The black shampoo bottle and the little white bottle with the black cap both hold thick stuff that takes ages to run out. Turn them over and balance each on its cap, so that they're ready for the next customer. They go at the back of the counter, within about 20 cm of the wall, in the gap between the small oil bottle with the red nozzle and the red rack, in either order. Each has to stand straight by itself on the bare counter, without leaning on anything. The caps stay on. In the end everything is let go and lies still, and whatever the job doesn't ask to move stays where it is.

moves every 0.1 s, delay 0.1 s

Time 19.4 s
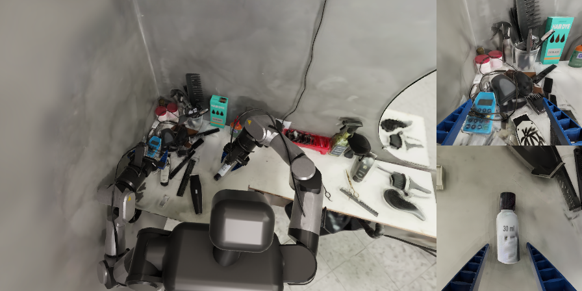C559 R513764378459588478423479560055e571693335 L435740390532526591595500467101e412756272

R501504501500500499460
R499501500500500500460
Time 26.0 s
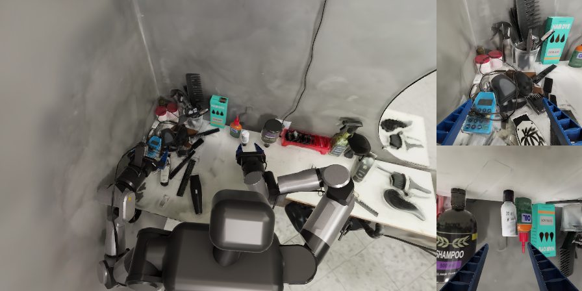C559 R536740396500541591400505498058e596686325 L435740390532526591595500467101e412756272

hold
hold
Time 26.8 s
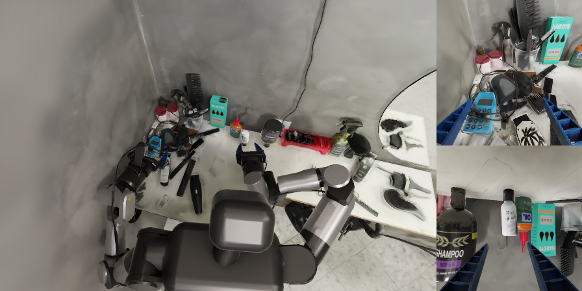C559 R536740396500541591400505498058e596686325 L435740390532526591595500467101e412756272

done
